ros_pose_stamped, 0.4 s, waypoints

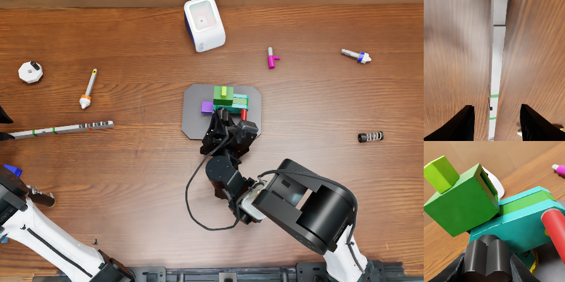R 375 12 75, 99 3 -16, -6 -86 -51, 31. L 359 533 75, 18 -23 -96, 98 16 15, 37. Camera 49 44 896, 31 -1 -95, -2 -100 0
right_pose: {position: {x: 0.3752, y: 0.0120, z: 0.0754}, orientation: {x: -0.735, y: 0.194, z: -0.623, w: 0.184}}
right_gripper: {position: 0.0308}
left_pose: {position: {x: 0.3595, y: 0.5333, z: 0.0747}, orientation: {x: 0.649, y: 0.746, z: -0.027, w: 0.146}}
left_gripper: {position: 0.0369}

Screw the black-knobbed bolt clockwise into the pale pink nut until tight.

right_pose: {position: {x: 0.3738, y: 0.0086, z: 0.0732}, orientation: {x: -0.710, y: 0.251, z: -0.606, w: 0.255}}
right_gripper: {position: 0.0205}
left_pose: {position: {x: 0.3595, y: 0.5333, z: 0.0748}, orientation: {x: 0.650, y: 0.745, z: -0.027, w: 0.146}}
left_gripper: {position: 0.0358}
